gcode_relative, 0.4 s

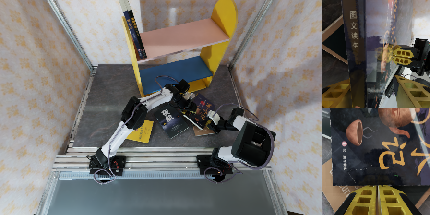R 225 -299 25, 37 55 -75, 82 -57 -1, 0. L 289 -196 70, -31 -68 -66, -30 -59 75, 46. Camera -112 1 854, 48 0 -87, -1 -100 0

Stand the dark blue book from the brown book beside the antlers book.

T1 G91 G1 X0.2 Y0.2 Z0.4
T2 G91 G1 X2.8 Y4.7 Z-17.1 A1.3 B0.3 C0.5 S35.6
